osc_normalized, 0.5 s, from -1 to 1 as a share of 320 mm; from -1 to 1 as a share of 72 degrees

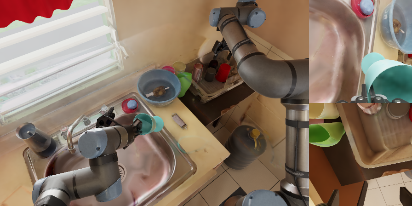R 600 -761 279, -11 29 -95, -35 -90 -24, 88. L 470 -142 312, 23 -56 -79, 17 -78 60, 6. Camera 128 18 1050, 47 -33 -82, -57 -82 0

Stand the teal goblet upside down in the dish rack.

[-0.072, 0.397, 0.191, 0.170, 0.297, -0.142, -1.00, -0.059, -0.135, 0.143, -0.293, -0.096, 0.081, 1.00]
